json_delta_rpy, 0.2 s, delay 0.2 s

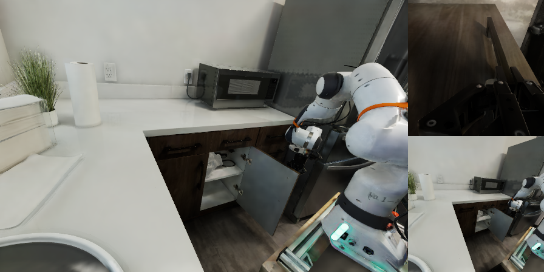R 368 -425 -268, 0 20 -98, -100 3 0, 11. Camera -20 673 398, 70 -58 -42, -59 -80 13

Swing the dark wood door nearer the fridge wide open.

{"arm": {"position": {"x": -0.4, "y": -0.3, "z": 0.0}, "rotation": {"roll": -0.1, "pitch": -0.3, "yaw": -0.2}, "grip": 0.00}}
